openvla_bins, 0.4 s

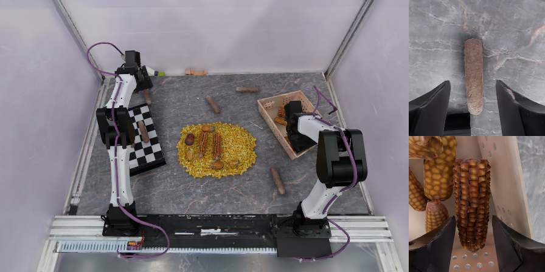R 395 38 1030, 57 26 78, 28 83 -48, 44. L -288 -225 1172, -10 -11 99, 94 -34 6, 51. Camera 959, -4 -49 -87

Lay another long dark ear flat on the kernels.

128 119 114 127 129 127 57 128 128 128 128 128 128 156
